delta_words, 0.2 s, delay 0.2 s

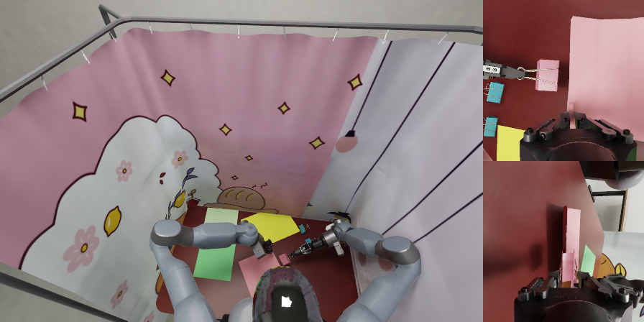R 244 1219 435, -87 44 -23, -41 -89 -17, 28. L 138 1234 457, 44 90 6, -83 43 -36, 9. Camera 1301, -1 74 67, 100 2 0

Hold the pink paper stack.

R left 16 down 21 near 8 tipnear 2 ccw 2 tipleft 6 close 14 L right 0 close 9
